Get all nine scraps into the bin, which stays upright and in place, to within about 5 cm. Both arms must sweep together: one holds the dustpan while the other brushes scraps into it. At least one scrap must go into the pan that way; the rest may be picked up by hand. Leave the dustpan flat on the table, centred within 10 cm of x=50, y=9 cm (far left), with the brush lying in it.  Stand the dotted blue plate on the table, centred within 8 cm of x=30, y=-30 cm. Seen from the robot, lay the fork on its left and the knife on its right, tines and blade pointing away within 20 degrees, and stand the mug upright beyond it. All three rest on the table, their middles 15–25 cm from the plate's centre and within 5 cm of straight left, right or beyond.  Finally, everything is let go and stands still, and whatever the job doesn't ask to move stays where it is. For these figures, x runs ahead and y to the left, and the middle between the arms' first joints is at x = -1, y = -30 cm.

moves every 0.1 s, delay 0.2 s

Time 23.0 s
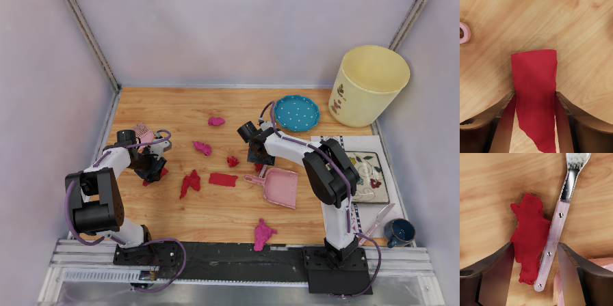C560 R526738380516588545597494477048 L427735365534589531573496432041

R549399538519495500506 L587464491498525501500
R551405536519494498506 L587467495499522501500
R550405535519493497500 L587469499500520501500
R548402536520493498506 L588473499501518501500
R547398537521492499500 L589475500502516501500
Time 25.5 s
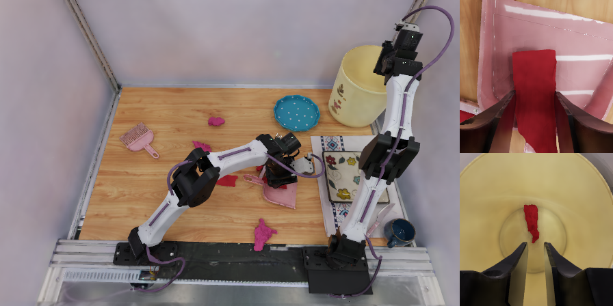C560 R629673437530550581594499465020 L539736356538592497499497400041

R494466504510497497506 L502493504
R495469502508498498500 L503493504
R496477501506498498506 L503493503
R496482498504499499500 L503493503
R497488498502499499506 L503494502
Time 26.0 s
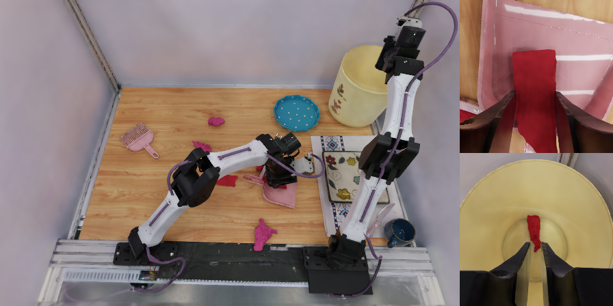C560 R629668439529545585595500468013 L539736356538592498499498400041

R498492497501500500506 L503494502
R499494497 L503494501
R499497497500501500506 L503495501
R499499497500501500506 L502496500
R500501498
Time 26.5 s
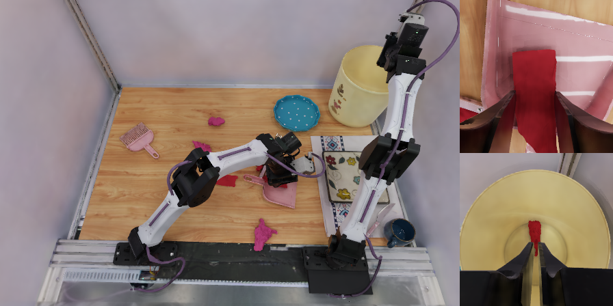C560 R628664439529541587595500469007 L540735357539592499499499400041

R501505499499501501506
R502510501
R501513502497500501506
R501512502498500501506
R501511502
